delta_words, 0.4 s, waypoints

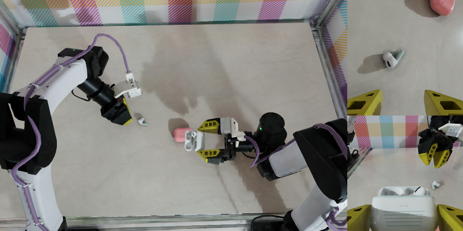R 72 705 252, -100 7 5, 5 0 100, 60. L -145 750 351, 53 82 -22, 31 -43 -85, 39. Camera 812, -1 91 42, 100 1 0

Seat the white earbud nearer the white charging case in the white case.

R right 0 tipaway 0 close 41 L right 5 up 2 away 11 tipaway 18 cw 14 tipright 15 open 1
